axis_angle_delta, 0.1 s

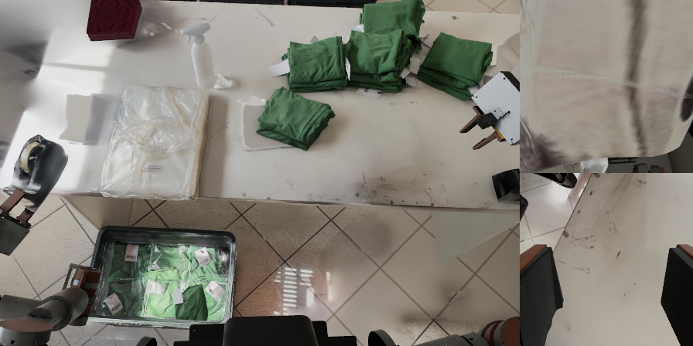R 486 -521 220, -16 40 -90, 93 37 0, 42. L 426 620 33, 84 -54 6, -5 3 100, 70. Camera -1 18 1033, 44 -3 -90, -3 -100 1

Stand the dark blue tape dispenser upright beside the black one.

right position: 0.0 0.0 0.0; gripper: 4.2
left position: 0.0 0.0 0.8; gripper: 3.0
